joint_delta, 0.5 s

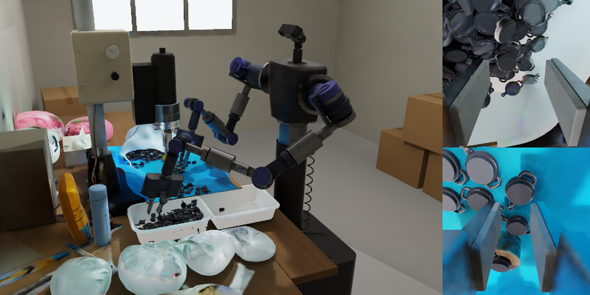R joints 120 -92 -89 -104 2 113 162, 470 -196 141, 34 13 -93, -57 82 -9, 19. L joints 35 84 -60 -59 -27 86 -139, 698 209 119, 29 -17 -94, 95 19 26, 37. Camera 935 1678 930, -32 -88 -34, -94 34 0

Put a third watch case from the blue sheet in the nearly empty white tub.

R538453563581453524446486 L500500500500500500500498
